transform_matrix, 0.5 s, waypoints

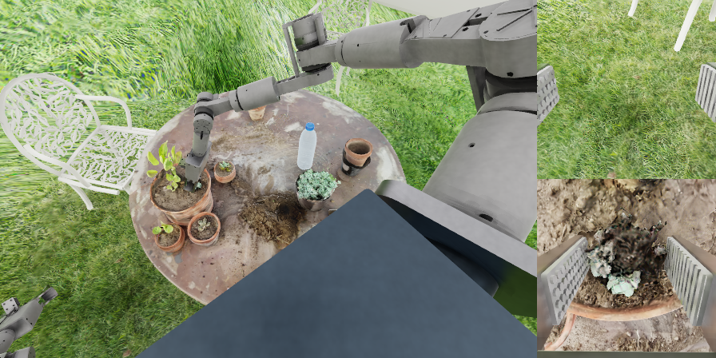R 594 -134 180, 26 17 -95, 64 -77 3, 49. L 602 454 41, 73 2 -68, 2 -100 -1, 81. Base. Head -36 54. Camera 47 -36 921, 45 -35 -82, -59 -81 1
right matrix: 0.728 0.637 0.255 0.594 0.613 -0.770 0.174 -0.134 0.307 0.030 -0.951 0.180; gripper: 0.049
left matrix: 0.681 0.019 0.732 0.602 0.003 -1.000 0.023 0.454 0.732 -0.014 -0.681 0.041; gripper: 0.081
base: 0.000 0.000 0.000
head: -0.623 0.950

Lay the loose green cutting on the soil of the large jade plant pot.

right matrix: 0.723 0.640 0.260 0.595 0.618 -0.767 0.171 -0.135 0.309 0.037 -0.950 0.179; gripper: 0.065
left matrix: 0.680 0.021 0.733 0.602 0.004 -1.000 0.025 0.454 0.733 -0.014 -0.680 0.041
base: 0.000 0.000 0.001
